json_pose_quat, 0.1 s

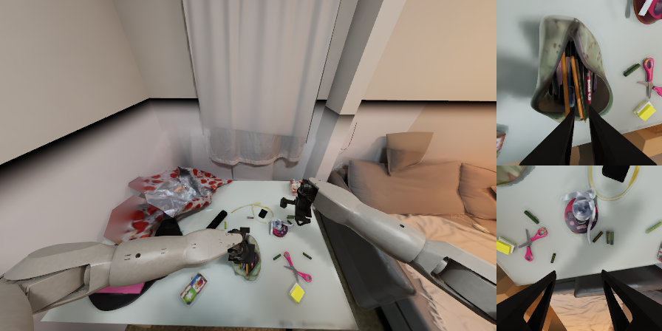R 575 -195 163, 0 0 -100, 97 -23 0, 72. L 418 67 85, 11 -20 -97, -13 -97 18, 21. Base. Camera 154 59 813, 79 0 -61, 1 -100 0
{"right": {"position": [0.575, -0.195, 0.163], "rotation": [0.000, -0.785, -0.619, 0.003], "gripper": 0.072}, "left": {"position": [0.418, 0.067, 0.085], "rotation": [0.095, 0.992, -0.060, 0.062], "gripper": 0.021}, "base": [0.000, 0.000, 0.000]}

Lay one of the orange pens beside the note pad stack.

{"right": {"position": [0.575, -0.195, 0.162], "rotation": [0.000, -0.786, -0.619, 0.003], "gripper": 0.074}, "left": {"position": [0.420, 0.068, 0.086], "rotation": [0.103, 0.992, -0.049, 0.058]}}
